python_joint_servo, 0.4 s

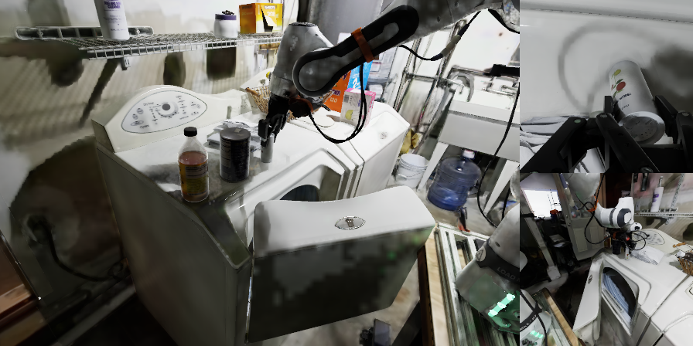R joints -44 19 36 -112 -16 139 11, 647 -118 66, 19 -4 -98, 18 98 -1, 41. Camera 355 615 427, 34 -78 -52, -90 -43 7
arm.servo_j([-0.776, 0.329, 0.632, -1.956, -0.283, 2.429, 0.192])
arm.gripper.move(0.041)

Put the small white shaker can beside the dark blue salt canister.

arm.servo_j([-0.777, 0.332, 0.630, -1.960, -0.281, 2.442, 0.192])
arm.gripper.move(0.068)
